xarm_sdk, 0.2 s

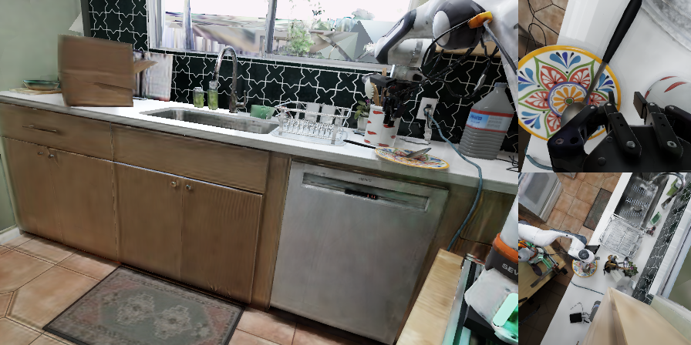R 510 464 128, 8 7 -99, 68 72 11, 35. Camera -715 113 286, 73 59 -35, 66 -75 10
arm.set_servo_cartesian([510.3, 464.0, 128.3, 173.8, 0.7, 136.4])
arm.set_gripper_position(332)

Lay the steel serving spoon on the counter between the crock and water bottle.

arm.set_servo_cartesian([481.5, 478.7, 133.2, 178.8, 0.2, 120.6])
arm.set_gripper_position(439)
